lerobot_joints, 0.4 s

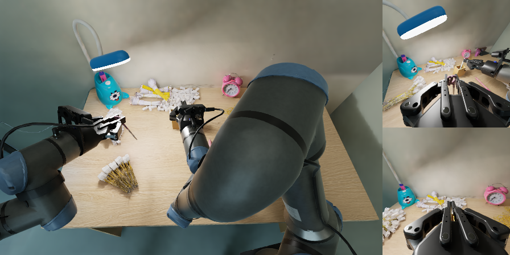R joints -45 -124 -133 54 47 21, 604 -139 163, 96 0 -28, -3 -100 -9, 8. L joints -78 -91 -141 12 46 22, 515 87 247, 68 -57 -46, -60 -79 11, 22. Camera 104 -62 775, 53 -12 -84, -20 -98 1
{"right_j1.pos": -44.6, "right_j2.pos": -123.9, "right_j3.pos": -133.2, "right_j4.pos": 54.2, "right_j5.pos": 47.0, "right_j6.pos": 20.6, "right_grip.pos": 9, "left_j1.pos": -78.5, "left_j2.pos": -91.2, "left_j3.pos": -140.8, "left_j4.pos": 12.2, "left_j5.pos": 45.9, "left_j6.pos": 22.5, "left_grip.pos": 25}

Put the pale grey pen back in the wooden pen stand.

{"right_j1.pos": -44.6, "right_j2.pos": -128.1, "right_j3.pos": -132.5, "right_j4.pos": 57.9, "right_j5.pos": 47.1, "right_j6.pos": 20.6, "right_grip.pos": 0, "left_j1.pos": -78.5, "left_j2.pos": -91.2, "left_j3.pos": -140.8, "left_j4.pos": 12.2, "left_j5.pos": 45.9, "left_j6.pos": 22.5, "left_grip.pos": 0}
